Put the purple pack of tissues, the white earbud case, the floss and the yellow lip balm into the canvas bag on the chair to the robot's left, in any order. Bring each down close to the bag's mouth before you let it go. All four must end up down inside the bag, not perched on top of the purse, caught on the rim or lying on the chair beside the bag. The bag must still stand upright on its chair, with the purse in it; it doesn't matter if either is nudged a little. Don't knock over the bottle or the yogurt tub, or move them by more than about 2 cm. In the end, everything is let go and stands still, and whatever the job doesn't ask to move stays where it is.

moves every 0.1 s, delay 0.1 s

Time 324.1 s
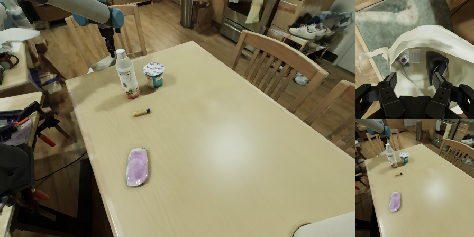C551 R402640494499600499517500401063

hold
hold
R500489500500500500481
R501479500500500500481
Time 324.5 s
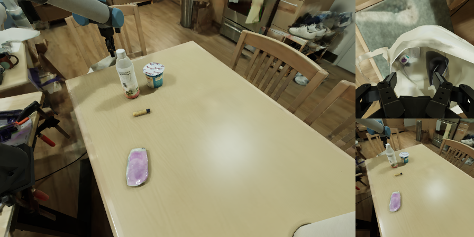C551 R402640494499600500517500401063

R503455495500500500481
R505434490
R512418476500499500490
R518409464
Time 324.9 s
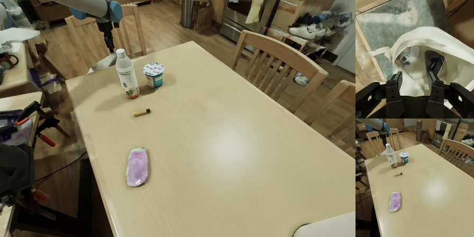C551 R402631493499600500517500401044

R525409449
R530411438500498500500
R534418427
R537423420500497500500
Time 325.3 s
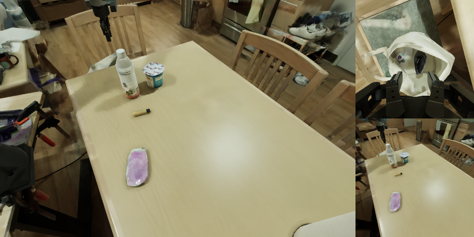C551 R408609483500600500518500402044

R540430414
R542435411500497500500
R543441408500497500500
R544444406500497500500
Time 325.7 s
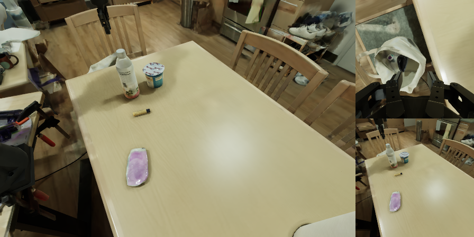C551 R417591464500600500520500402044

R545449403500497500500
R545452402499497500500
R546456400499497500500
R546460399499497500500
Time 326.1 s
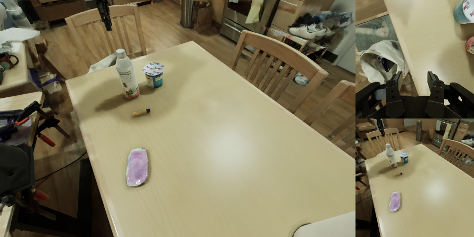C551 R428578441500600500522500403044

R547465397500497500500
R548469396500497500500
R548475395500497500500
R549479394500496500500
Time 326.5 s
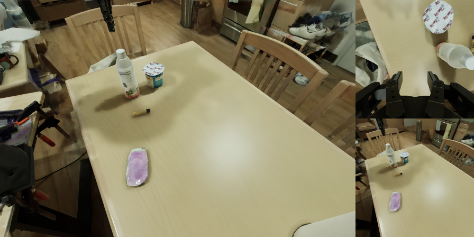C551 R438569420500600500525500403044

R549489394500497500500
R549498393500497500500
R546518398500497501500
R544535402500497501500
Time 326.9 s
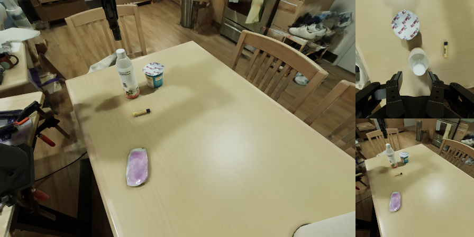C551 R451565392500600500528500404044

R538560417500497501500
R532578430
R523594448500497500500
R516605463
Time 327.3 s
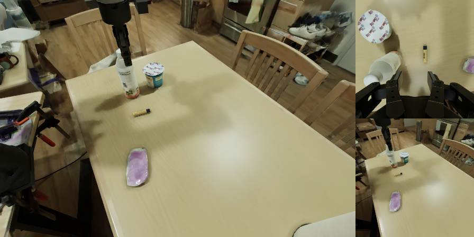C551 R461576371500600500530500405044

R509604476
R505599486
R502582492
R500565495
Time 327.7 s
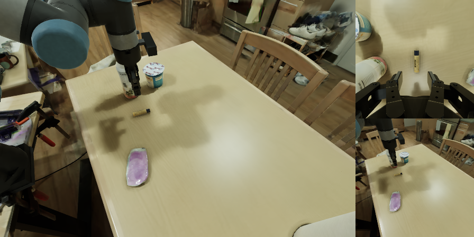C551 R464600364500600500532500405044

R500544497
R500528498
R500516499
R500509499
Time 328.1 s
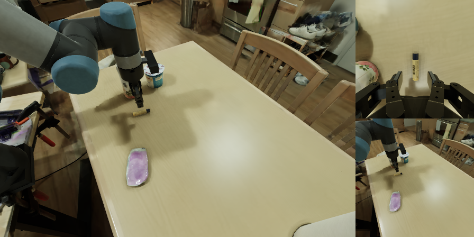C551 R464612364500600500532500405044

R500505499
R500504499
R500503499
R500502499
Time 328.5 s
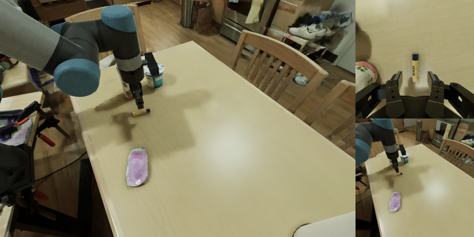C551 R464613363500600500532500405044

hold
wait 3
R499509500
R498519499
R497529499
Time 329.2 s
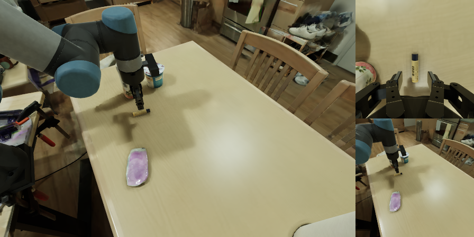C551 R464614363500600500532500405044

R497536499
R498534499
R499529499
R499520500
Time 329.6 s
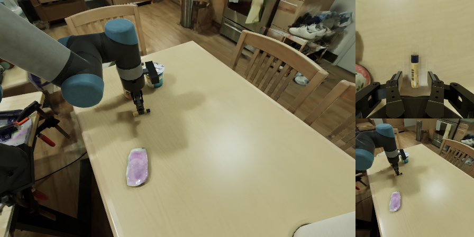C551 R463622363500600500532500405044

R500512500
R500506500
R500503500
hold
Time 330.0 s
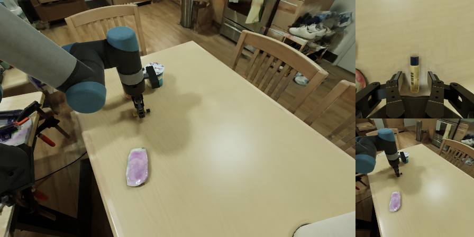C551 R463626363500600500532500405044

hold
R500501500500500500460
R500500500500500500460
R500500500500500500460
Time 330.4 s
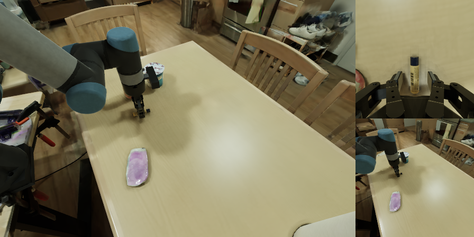C551 R463626363500600500532500405044

hold
R500500500500500500466
R500500500500500500480
R500500500500500500485
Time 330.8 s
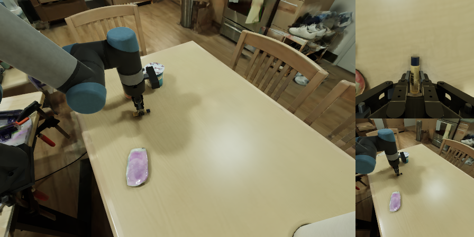C551 R463626363500600500532500405014

R500500500500500500485
R500489500500500500485
R500478500
R500452500
R501429501
R501407501
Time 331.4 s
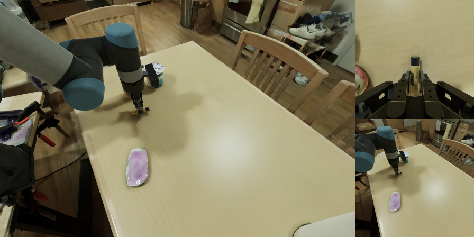C551 R463621363499600500532500405014

R501393502
R498384505
R496380509
R491380519
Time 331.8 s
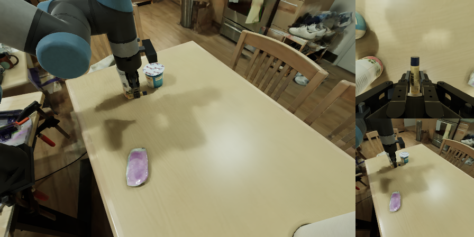C551 R463598363499600500532500405014

R487381527
R478396545
R470412560
R462441578
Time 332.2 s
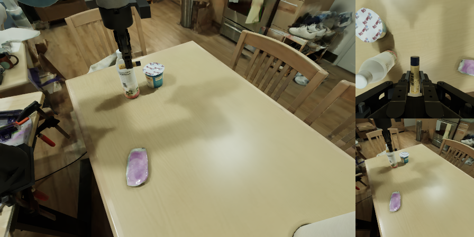C551 R462574368499600500532500405014

R456465591
R452490599
R451508603
R450523604
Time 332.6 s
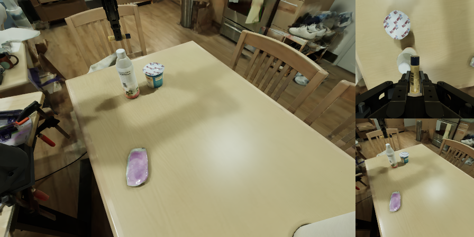C551 R452562389499600500532500405014

R450532604
R451540603
R451545602
R452549601
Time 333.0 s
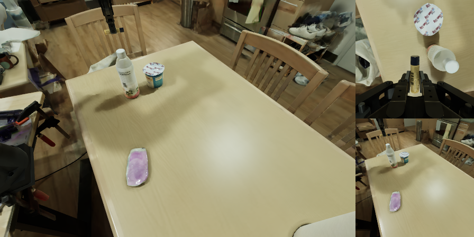C551 R440569414499600500532500405014

R452551601
R452552600
R453553600
R453554600
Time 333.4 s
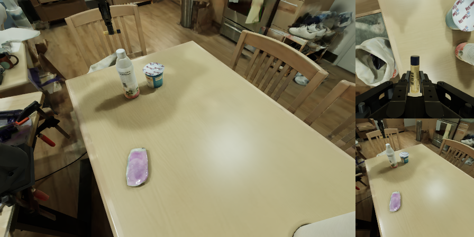C551 R429581437499600499532500405014

R453555599
R453557598
R453560597
R455566593
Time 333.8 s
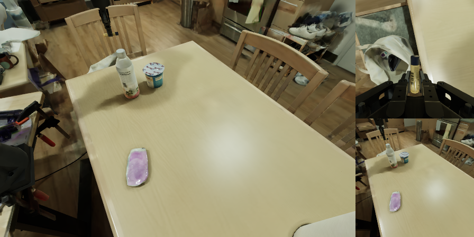C551 R420593458499600499532500405014

R457571589
R461580581
R464588573
R472590556
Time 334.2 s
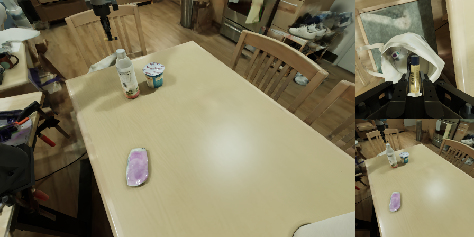C551 R409611482500600499532500405014

R479589541
R486575526
R491562516
R495541509
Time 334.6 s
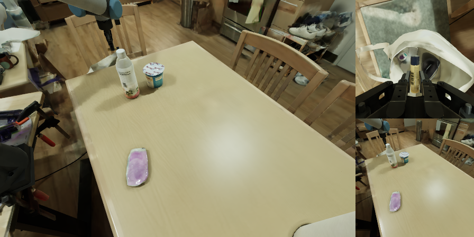C551 R403632493500600499532500405014

R497525505
R498513504
R498505503
R498502503
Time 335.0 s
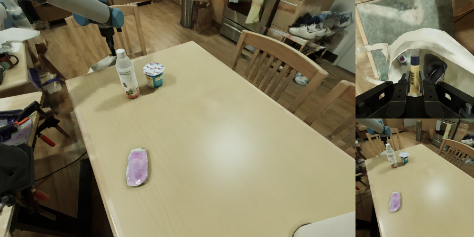C551 R403640494500600499532500405014

R498500502
R498499502
R499499502
hold
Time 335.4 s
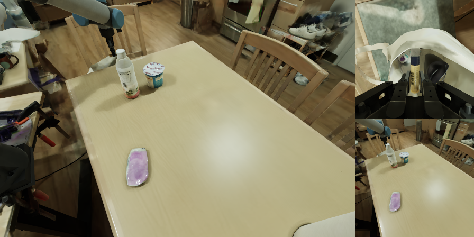C551 R402641494500600500532500405014

hold
hold
hold
hold
R500500499499500500522
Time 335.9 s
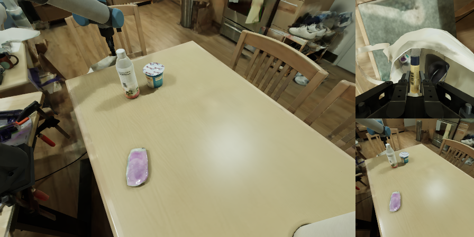C551 R402640495500600500532500405014

R500500499499500500522
R500500499500500500522
R500500499500500500522
R500500499500500500519
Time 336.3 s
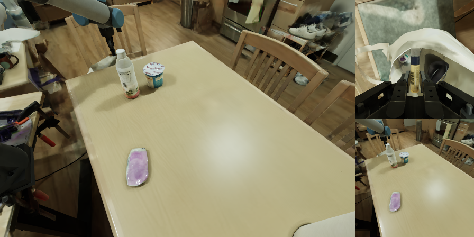C551 R402640494500600500532500405025

hold
hold
hold
hold
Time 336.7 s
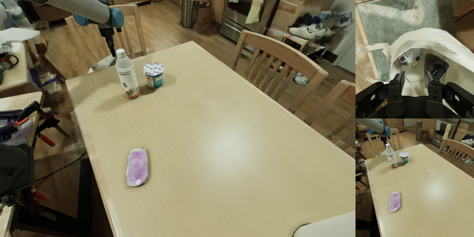C551 R402640494500600499532500405036

R500488500500500500540
R500477501500500500540
R503451494501503499540
R506429488501506498540
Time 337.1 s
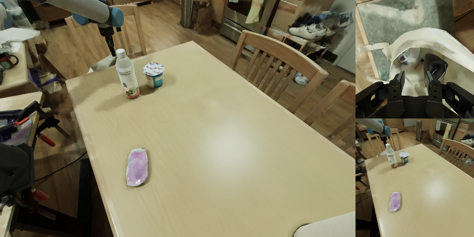C551 R402639494500600499532499405041

R514413473501510496539
R521405458501514495524
R528408441501518494510
R534413428501520493509
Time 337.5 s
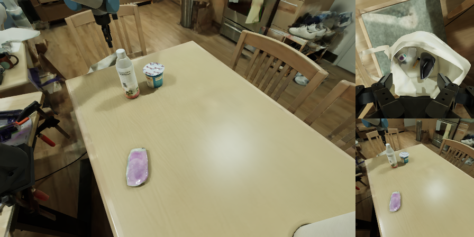C551 R405620489502600500525499403079

R539422417501523492500
R542430409501525492500
R544437404501527491500
R546442401500528490500
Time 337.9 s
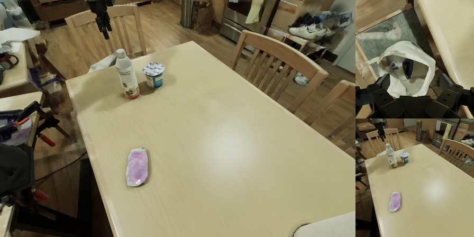C551 R413601470509600500507499400085

R547447398500530490500
R547450397499531489500
R548453395498532489500
R548455394497532489500
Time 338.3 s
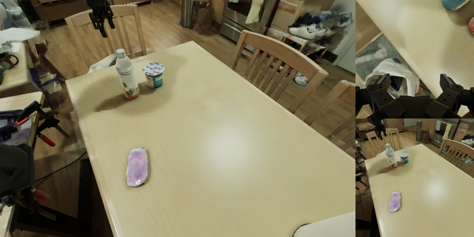C551 R425588447516599497483499401085

R548458393496533489500
R548460392496533489500
R548462391495534489500
R548464391494534490500
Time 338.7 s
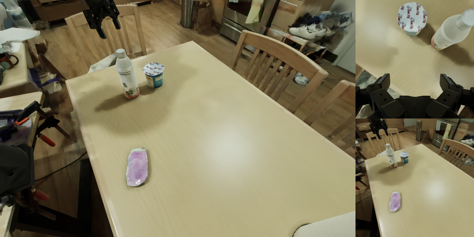C551 R436577421523597488457499410085

R548468390493534490500
R548472389492534491500
R546482387492534492500
R545491385492533492500
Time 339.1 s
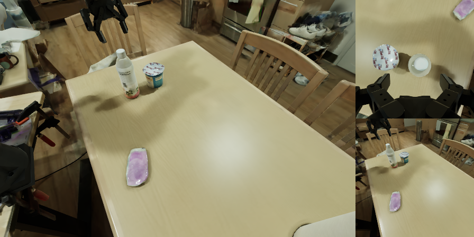C551 R448570395526593476434500425085

R541506386491532493500
R538519386491532494500
R532537390491531495500
R528550394491530495500
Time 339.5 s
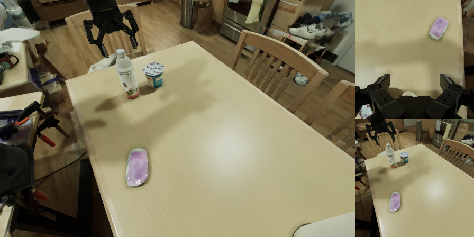C551 R458570368524590463416500446085

R521565401491528496500
R517575407491527496500
R512584414492525497500
R509590419492524498500
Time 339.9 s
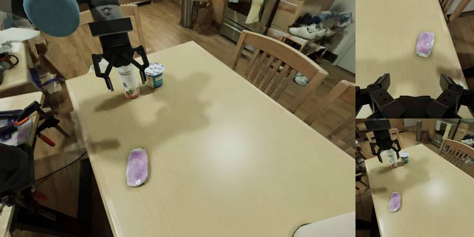C551 R465584344517586451406500467085

R506588428493520498500
R504584435494518499500
R502569448495513499500
R502555458496510500500
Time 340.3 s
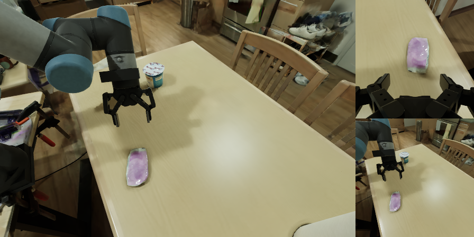C551 R466603328510583445402500482085

R501536472498506500500
R500522483499504500500
R500512491
R500506495
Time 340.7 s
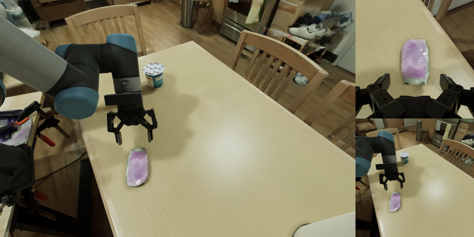C551 R467615319506581442400500490085

R500503497
R500502498
hold
hold
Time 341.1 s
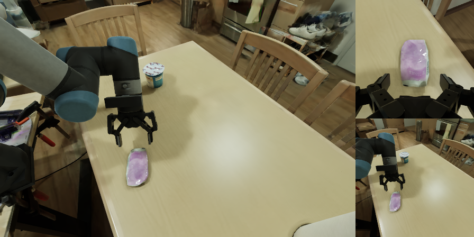C551 R467616318505581442400500491085

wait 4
R501507495
R502515489
R502523483
R502529479
R502526480
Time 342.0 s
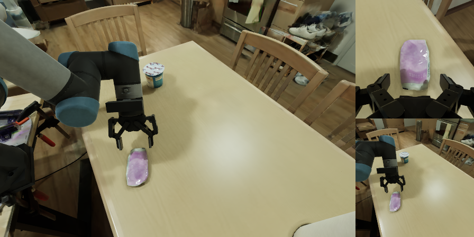C551 R467618316505581442400500491085

R501523483
R501515488
R500509493
R500505496
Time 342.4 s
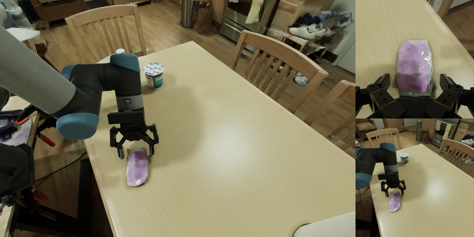C551 R468625312505581442400500491085

R500503498
hold
hold
hold
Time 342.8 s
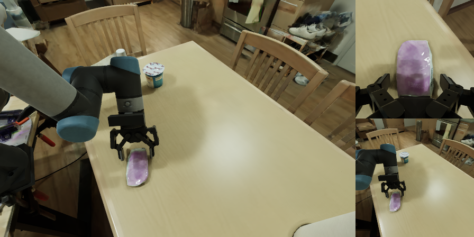C551 R468626311505581442400500491085

hold
R500500500500499500460
R500500500500499500460
R500500500500499500460
